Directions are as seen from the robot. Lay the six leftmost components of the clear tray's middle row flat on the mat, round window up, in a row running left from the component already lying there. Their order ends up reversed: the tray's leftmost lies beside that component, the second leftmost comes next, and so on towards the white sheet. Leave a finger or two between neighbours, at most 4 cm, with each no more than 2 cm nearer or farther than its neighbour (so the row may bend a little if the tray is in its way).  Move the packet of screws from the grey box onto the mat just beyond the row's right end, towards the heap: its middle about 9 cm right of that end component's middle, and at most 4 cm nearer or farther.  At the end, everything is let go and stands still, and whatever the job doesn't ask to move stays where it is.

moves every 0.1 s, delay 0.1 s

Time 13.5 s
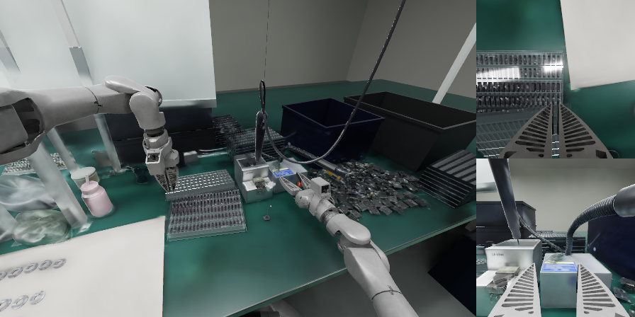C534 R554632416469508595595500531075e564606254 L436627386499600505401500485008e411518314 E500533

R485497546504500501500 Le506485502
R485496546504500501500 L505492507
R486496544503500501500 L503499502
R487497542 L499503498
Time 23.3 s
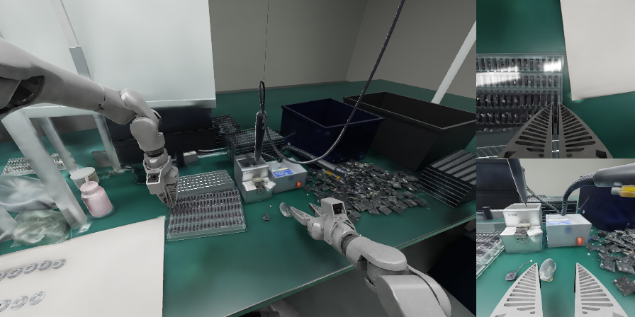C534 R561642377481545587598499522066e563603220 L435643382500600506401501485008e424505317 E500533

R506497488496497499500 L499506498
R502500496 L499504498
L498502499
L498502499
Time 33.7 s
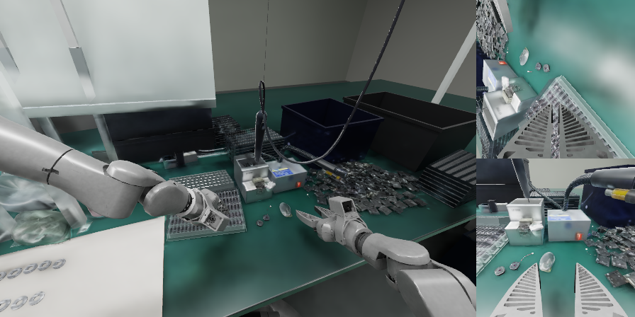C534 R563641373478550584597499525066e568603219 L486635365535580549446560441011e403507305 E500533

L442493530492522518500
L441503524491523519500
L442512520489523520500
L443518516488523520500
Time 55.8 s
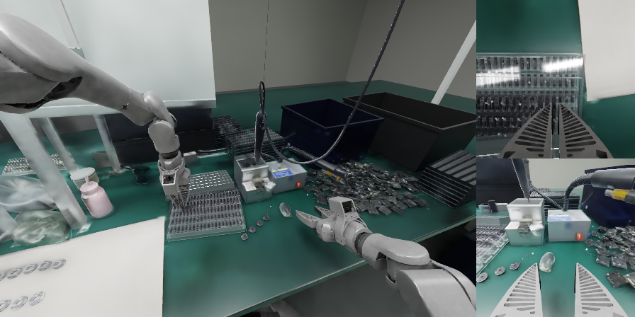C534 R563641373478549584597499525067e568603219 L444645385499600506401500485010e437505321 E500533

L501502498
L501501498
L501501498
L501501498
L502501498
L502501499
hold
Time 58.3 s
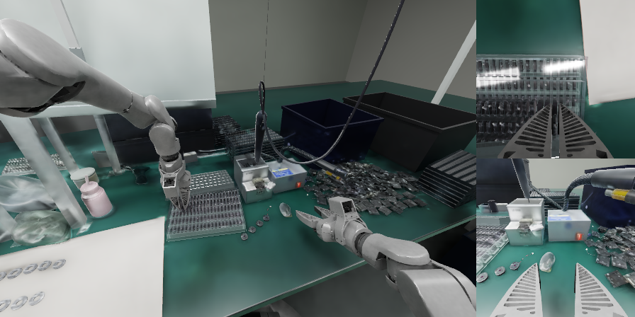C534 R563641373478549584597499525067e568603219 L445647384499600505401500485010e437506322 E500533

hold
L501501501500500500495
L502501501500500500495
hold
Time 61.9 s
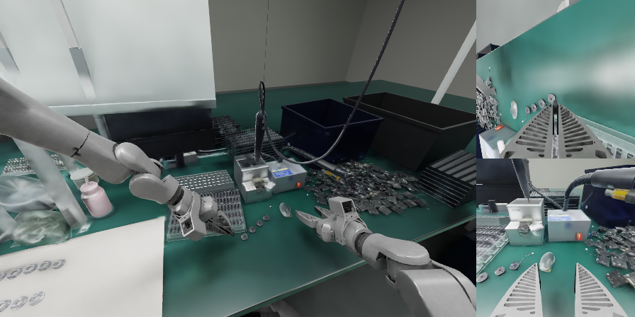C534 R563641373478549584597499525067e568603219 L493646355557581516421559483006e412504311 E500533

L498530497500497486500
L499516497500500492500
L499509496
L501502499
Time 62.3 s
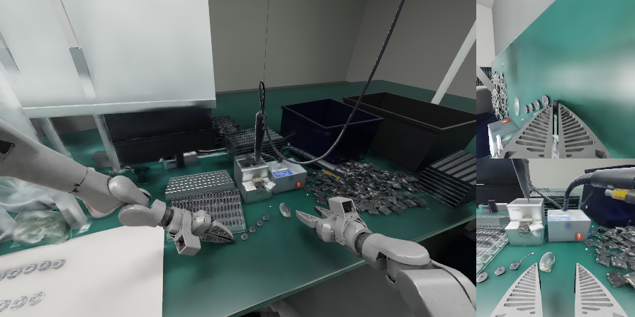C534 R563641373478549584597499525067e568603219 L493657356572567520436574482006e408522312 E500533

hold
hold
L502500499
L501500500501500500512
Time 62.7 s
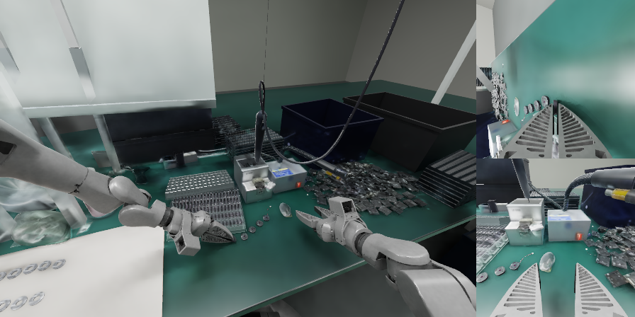C534 R563641373478549584597499525067e568603219 L493657356572567519436575482006e409523312 E500533

L501501500500500500512
L499500500500500500508
L498498500
L494493499
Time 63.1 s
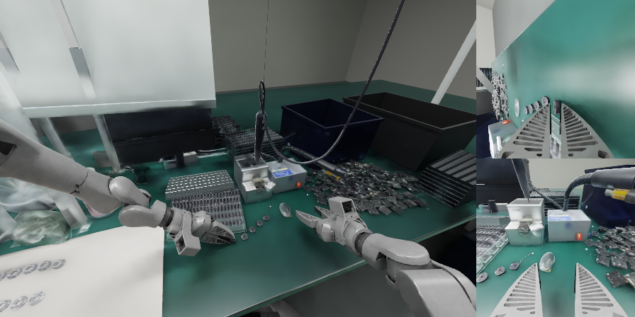C534 R563641373478549584597499525067e568603219 L493657356572566520436575482017e408523312 E500533

L492489497
L488479498
L484471500
L474464511500500502494
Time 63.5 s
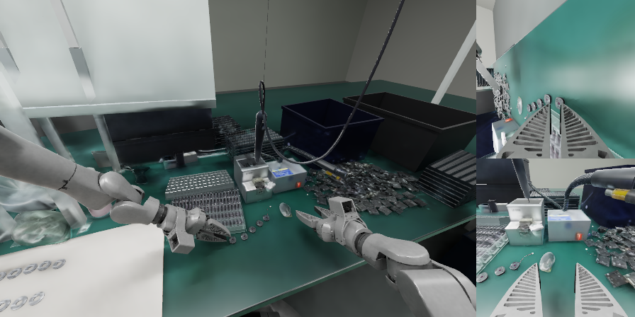C534 R563641373478549584597499525067e568603219 L489651355572567519436575482017e405518309 E500533

L465461519500500505494e482473479
L455468533499501515500e496467489
L449477540498502523500
L451487545497503528500
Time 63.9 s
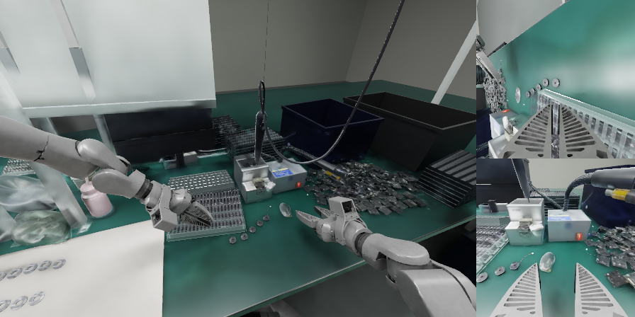C534 R563641373478550584597499525067e568603219 L473640363561577516425563481011e403507305 E500533

L451497546496504532500
L459507538496505533500
L466514530496505532500
L477517519496504526500
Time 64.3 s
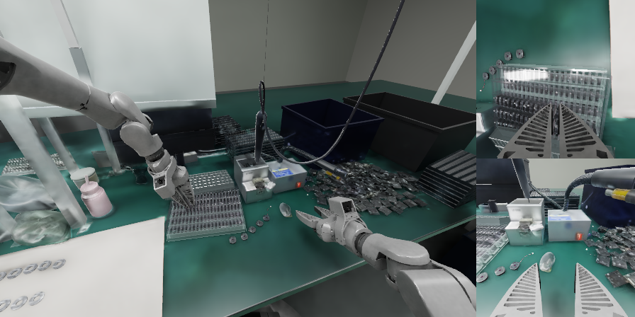C534 R563641373478550584597499525067e568603219 L453639380522597510404523482011e423499315 E500533

L485517513496503520500
L494513505497502510500
L501510500
L500506498
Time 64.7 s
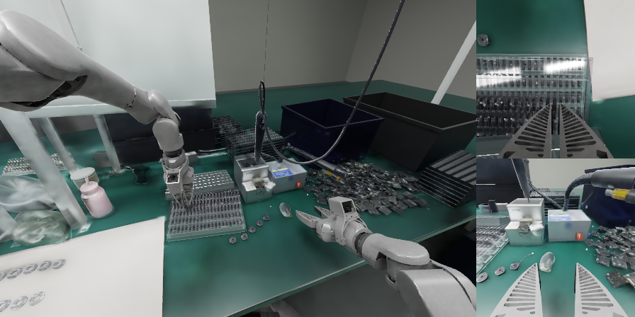C534 R563641373478550584597499525067e568603219 L448644385500600505401500485011e439505321 E500533

L500503499
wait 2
L500502501
L500504501
L500504500
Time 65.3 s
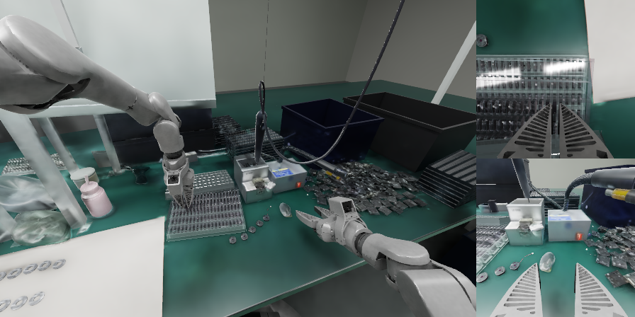C534 R563641373478550584597499525067e568603219 L448646384500600505401500485011e439506322 E500533

L500504501
L500504501
L500504501
L500503502
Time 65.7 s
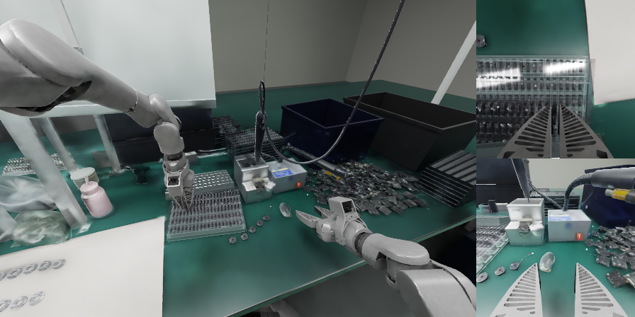C534 R563641373478550584597499525067e568603219 L448647384500600504401500485011e439507322 E500533

L500502502
L500501502
hold
L501501501501500500494
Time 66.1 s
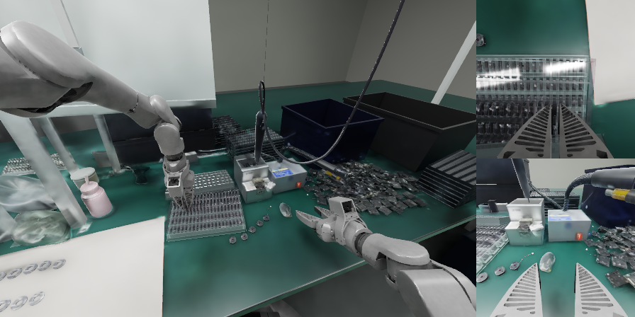C534 R563641373478550584597499525067e568603219 L448647384500600504401500485011e439507322 E500533

L502500501501500500494
L501500501
hold
hold
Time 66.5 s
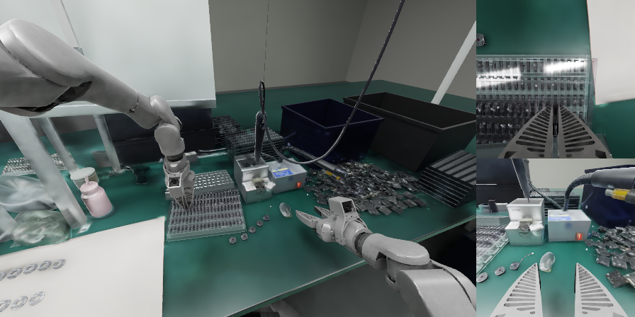C534 R563641373478550584597499525067e568603219 L448648384500600505401500485006e439506322 E500533

L500500501500499500505
L500498501
L500496501
L500491501
L501487500
L500491499
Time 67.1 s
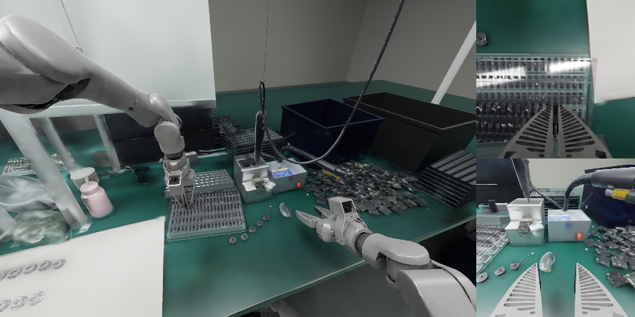C534 R563641373478550584597499525067e568603219 L448645385499600506401500485006e439505322 E500533

L501496498
L501499498
L501500498
L500500498
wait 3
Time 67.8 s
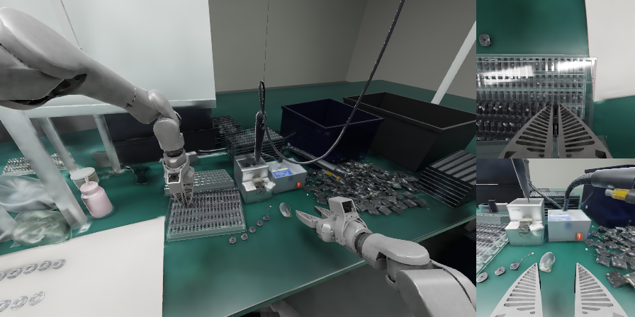C534 R563641373478550584597499525067e568603219 L448644385500600506401500485006e439504321 E500533

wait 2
L500504500
L500507500
L500508500
L500508501
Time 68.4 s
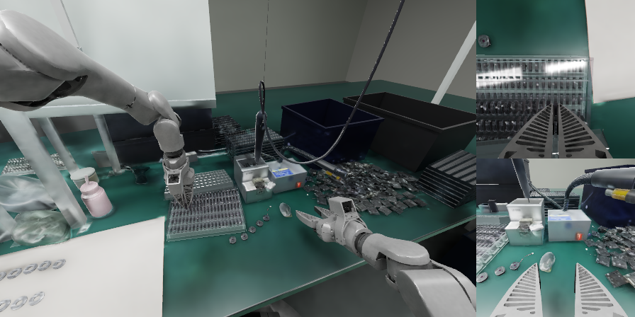C534 R563641373478550584597499525067e568603219 L448645384500600505401500484006e439505321 E500533

L500507503
L499507503
L499506502
L499505502
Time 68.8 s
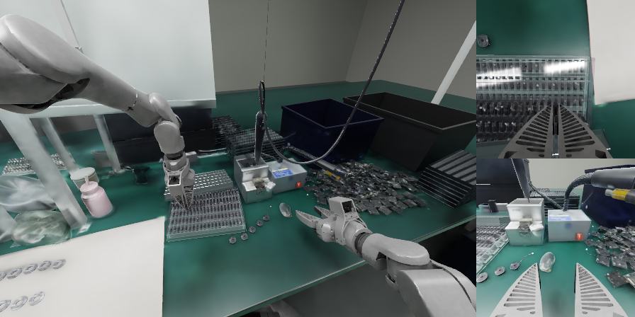C534 R563641373478549584597499525067e568603219 L449646384500600505401501484006e439505322 E500533

L499505502
L499505502
L499505502
L499505501
L499505501
L499505501
L499505501
L499505501
L499505501
L499505501
L499505501
L499501501
L499497501
L499495501
L499493502
L500496501
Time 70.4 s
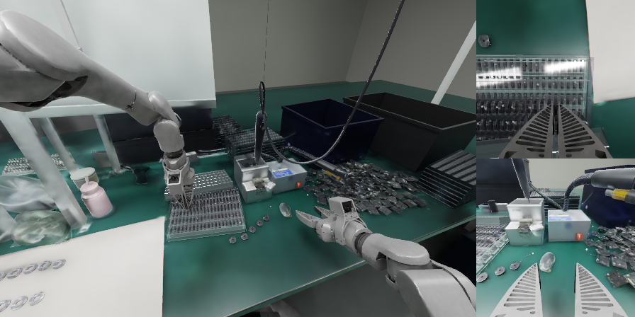C534 R563641373478549584597499525067e568603219 L449644384500600505401501484006e439504321 E500533

hold
hold
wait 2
L500495500
L500489501
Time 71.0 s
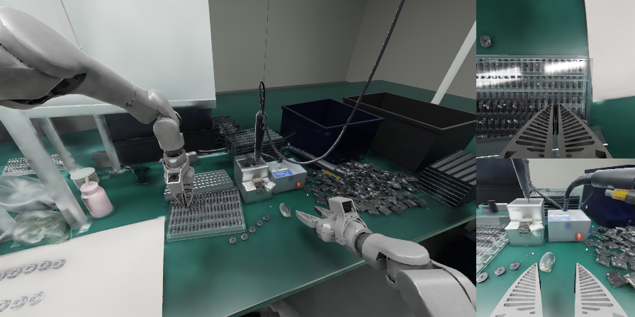C534 R563641373478549584597499525067e568603219 L449643384500600505401500485006e438503321 E500533

L506484495
L512481487
L522482478
L530485471
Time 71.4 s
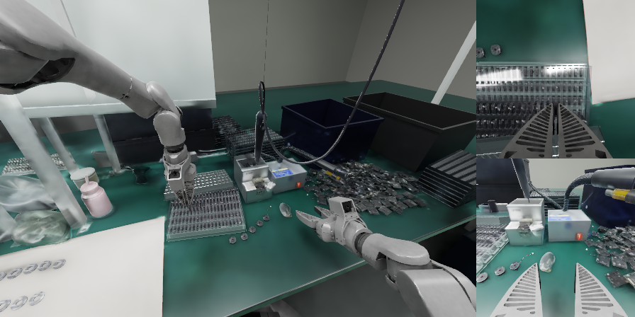C534 R563641373478549584597499525067e568603219 L452637380500600505401500485006e437497318 E500533

L537491463502500492500
L540497459503499484500
L540507458504497478500
L541514460505497474500
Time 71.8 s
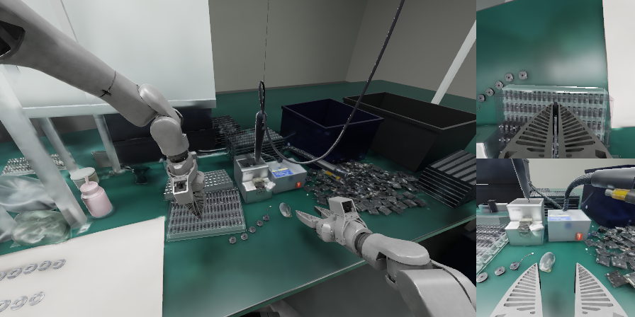C534 R563641373478549584597499525067e568603219 L468635363515599507403515484006e427489312 E500533

L535527468504497472500e437539485
L530537477504496470500e442560489
L517543486503495471500
L508541494502495474500
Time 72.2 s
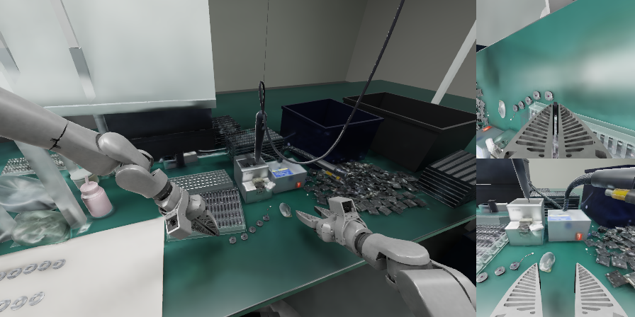C534 R563641373478550584597499525067e568603219 L482646352552584515418554484006e407502306 E500533

L499533501501496481500
L496527499500498486500e495545502
L498515498500500493500e496526500
L495511494
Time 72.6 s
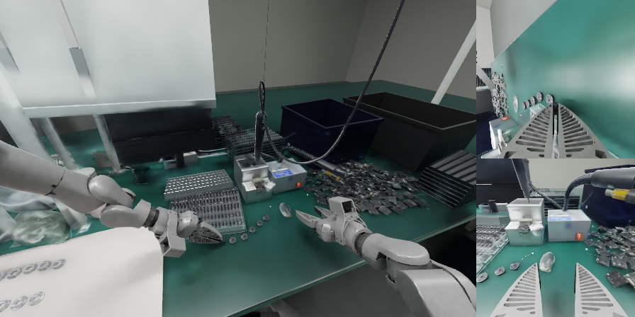C534 R563641373478550584597499525067e568603219 L483656353572567520435574483006e402521307 E500533

L499503498
L500501499
L500501499500500500514
L500501499500500500512
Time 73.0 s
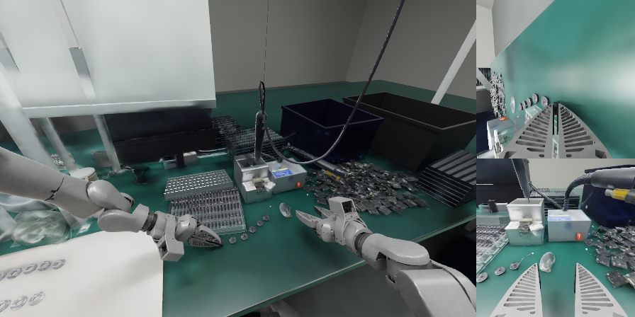C534 R563641373478550584597499525067e568603219 L483657352572567520436575482008e401523306 E500533

L499500499500501500507
L498499499
L495493499
L491488499
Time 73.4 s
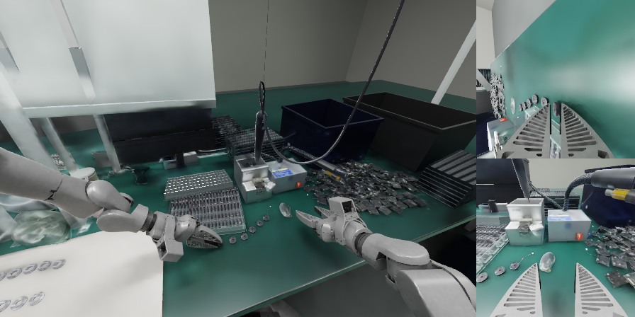C534 R563641373478550584597499525067e568603219 L482657352572567519436574483017e401522305 E500533

L489479500
L487473501e481485480
L481466512500500502494e483480479
L474462520500499504494
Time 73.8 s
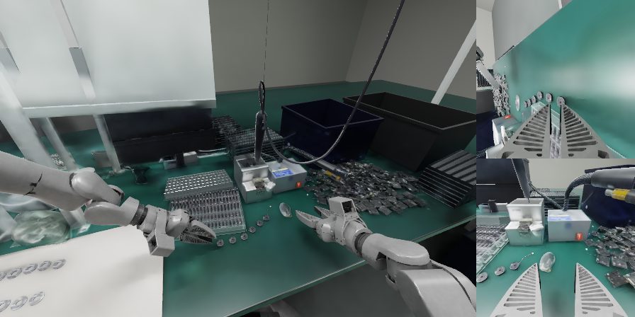C534 R563641373478550584597499525067e568603219 L477649351571568518435574483016e397517301 E500533

L469466536499500514500
L466473547497502522500
L469484553497504529500
L470498552496505533500
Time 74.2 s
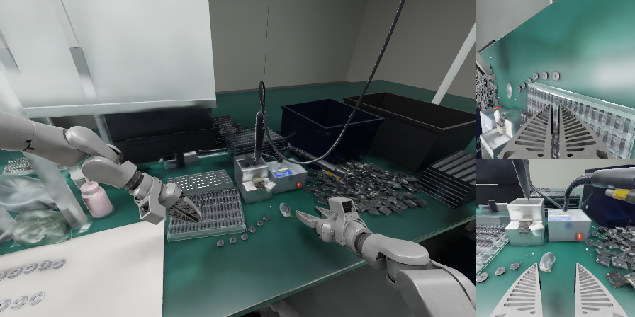C534 R563641373478550584597499525067e568603219 L463638365553583515419555480011e402505302 E500533

L476508543496505532500
L481516534496505532500
L487518522496504526500
L494516514496504519500
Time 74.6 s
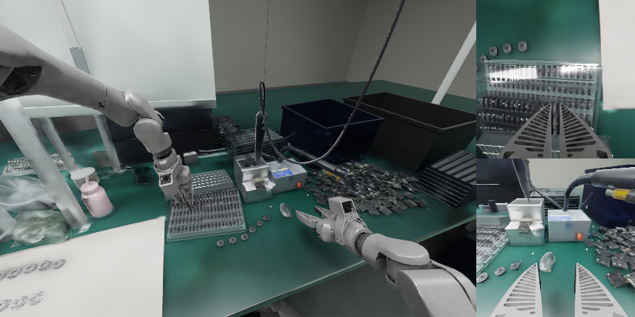C534 R563641373478550584597499525067e568603219 L452641382512599508402513483011e427501317 E500533

L498513505498502510500
L503510500
L502505500
L501503500
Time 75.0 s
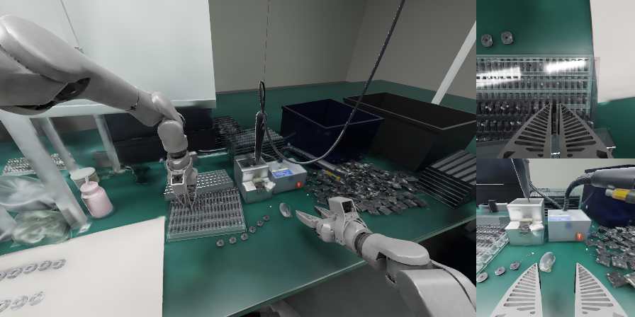C534 R563641373478550584597499525067e568603219 L451645385499600506401500485011e439505322 E500533

hold
hold
hold
hold
hold
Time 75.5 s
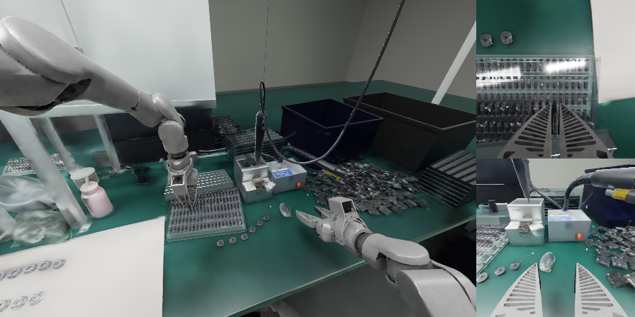C534 R563641373478550584597499525067e568603219 L451646385499600506401500485011e439506322 E500533

hold
L500502501
L499503501
L500503501
L500504500
L501503501
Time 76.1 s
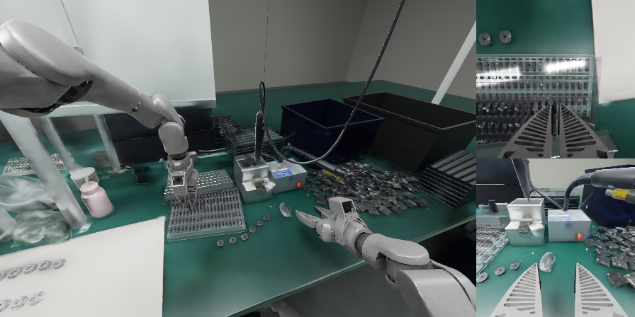C534 R563641373478550584597499525067e568603219 L451647385499600505401500485011e439507322 E500533

L500502502
hold
hold
hold
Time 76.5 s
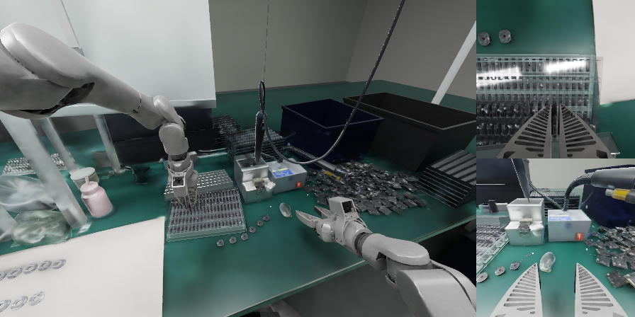C534 R563641373478550584597499525067e568603219 L451647385499600505401500485011e439507322 E500533

hold
L501500501500500500494
L502501500499500500494
hold
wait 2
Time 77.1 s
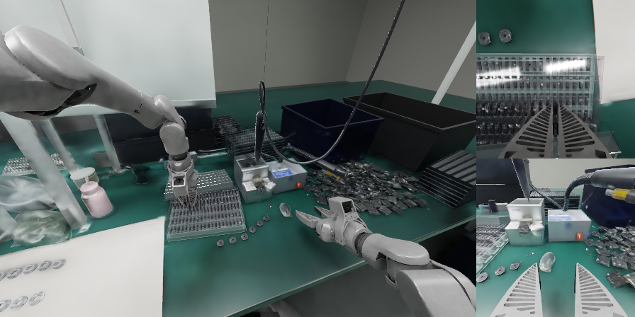C534 R563641373478550584597499525067e568603219 L451647385499600505401500485006e440508322 E500533

hold
L501498499
L501496499
L501491500
L501486499
L501490499
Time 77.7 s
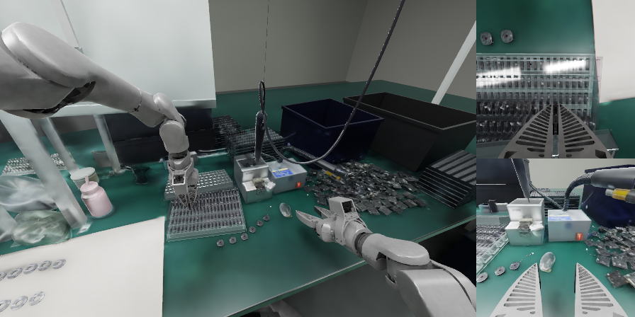C534 R563641373478550584597499525067e568603219 L451645385499600505401500485006e440507322 E500533

L501496499
hold
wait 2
L500500498500500500505
hold
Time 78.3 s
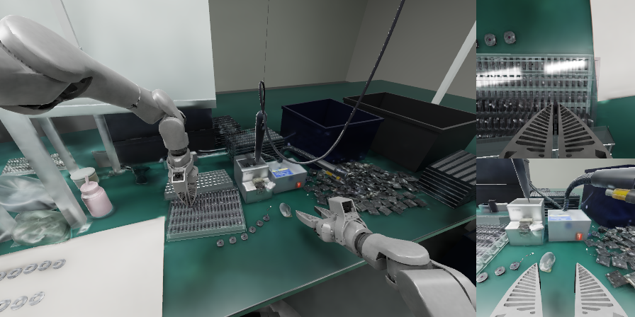C534 R563641373478550584597499525067e568603219 L452643385499600505401500485006e439505322 E500533

hold
hold
hold
L499495501
L499488501
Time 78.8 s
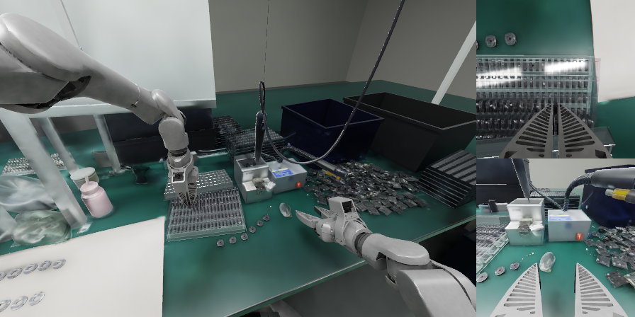C534 R563641373478550584597499525067e568603219 L452643385499600505401500485006e439504321 E500533

L505482492
L510479480
L518482467501500497500
L524486456501500495500
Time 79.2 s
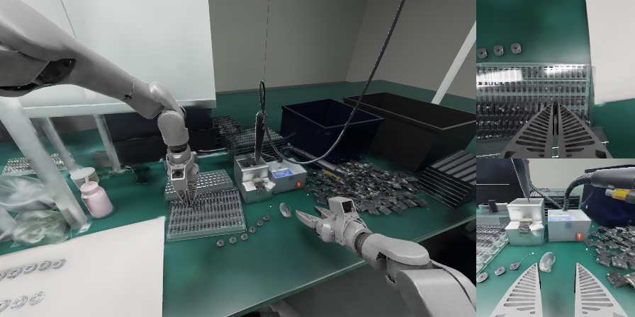C534 R563641373478550584597499525067e568603219 L454637379500600505401500485006e435497318 E500533

L529496447502500485500
L532505445503499476500
L528521450503498469500
L528532458504498466500
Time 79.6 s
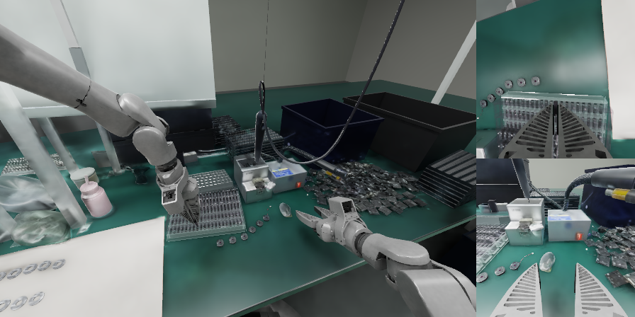C534 R563641373478550584597499525067e568603219 L465638358523597508404524486006e417492308 E500533

L518539473503497466500e441567478
L512540487502498467500e463575490
L498539490500497475500
L494533488498498482500
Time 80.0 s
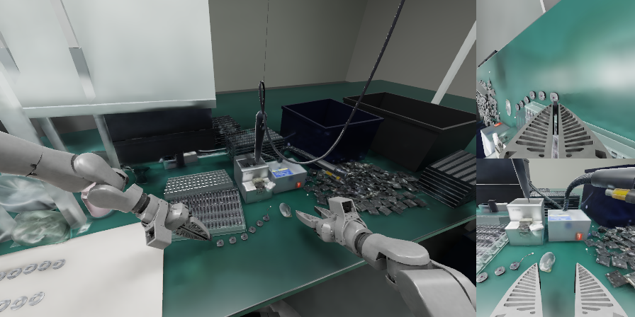C534 R563641373478550584597499525067e568603219 L473651351565575515426566488006e398513301 E500533

L497518493499500491500
L497511493
L501502497
hold
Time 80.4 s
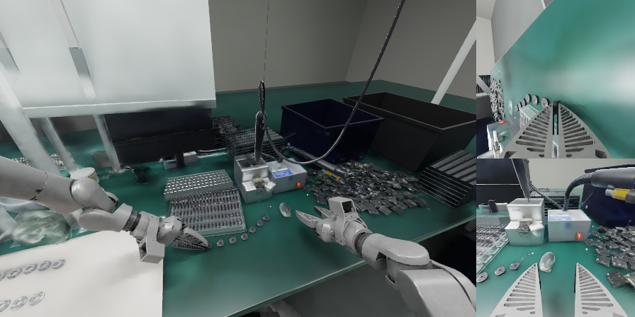C534 R563641373478550584597499525067e568603219 L472657349573567515434574487006e398523303 E500533

hold
hold
L501500499499500500514
L501500499499500500512
L499499500500500500507
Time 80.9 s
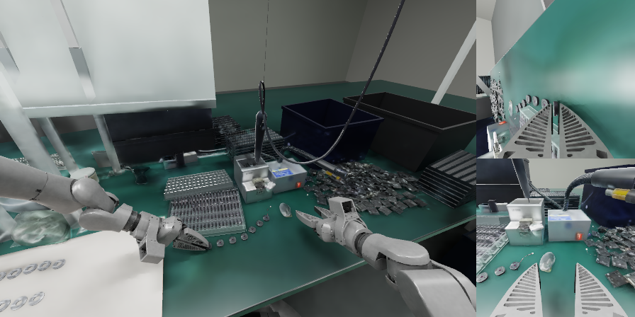C534 R563641373478550584597499525067e568603219 L472657349573567514434574487014e398523303 E500533

L498498500
L494493500
L492488498
L490477498
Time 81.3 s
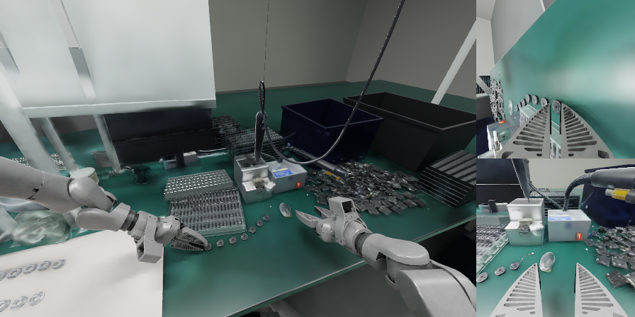C534 R563641373478550584597499525067e568603219 L470656349573567514434574487017e397522302 E500533

L488468498
L489460500
L491455502e479481468
L495461503e483486472
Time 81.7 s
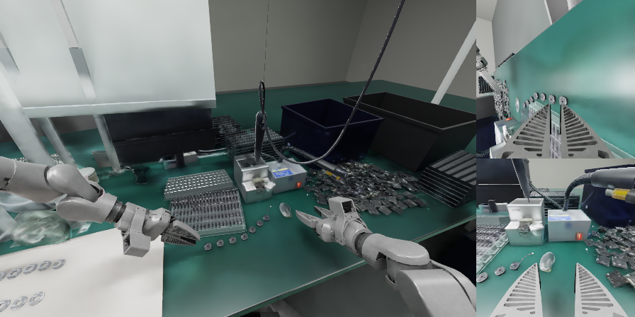C534 R563641373478550584597499525067e568603219 L465646347573567514434574486017e392516296 E500533

L497471501
L499485500
L501493501
L501499499
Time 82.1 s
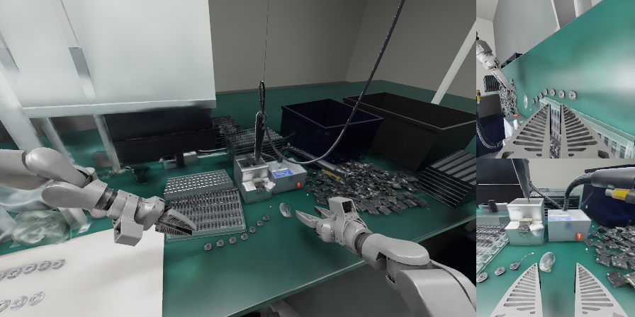C534 R563641373478550584597499525067e568603219 L464635348573567515434574487017e388511287 E500533

hold
hold
hold
hold
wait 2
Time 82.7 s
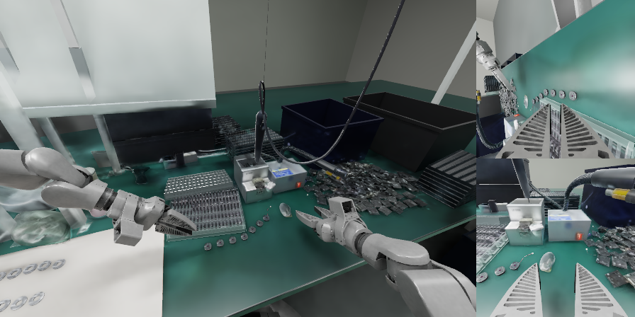C534 R563641373478550584597499525067e568603219 L464634347573567514434574487017e388511287 E500533

hold
hold
hold
hold
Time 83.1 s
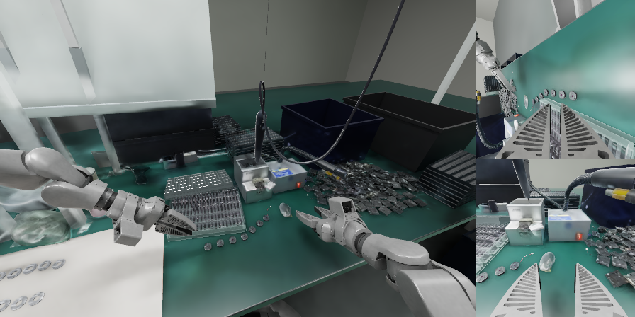C534 R563641373478550584597499525067e568603219 L464634347573567514434574487017e388511287 E500533

hold
hold
hold
hold
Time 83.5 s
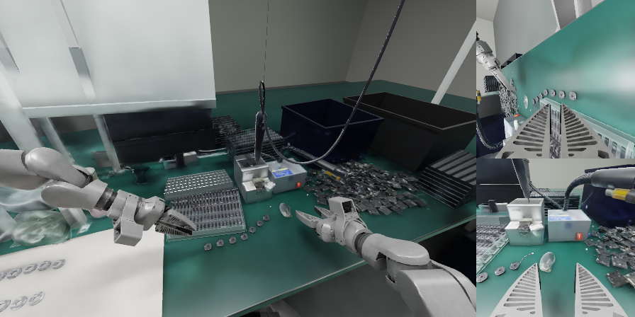C534 R563641373478550584597499525067e568603219 L464634347573567514434574487017e388511287 E500533

hold
hold
hold
hold
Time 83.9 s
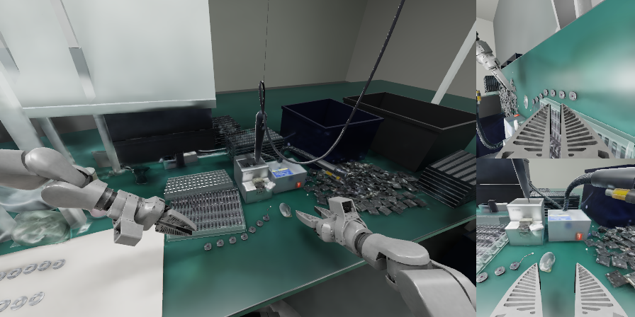C534 R563641373478550584597499525067e568603219 L464634347573567514434574487017e388511287 E500533

done
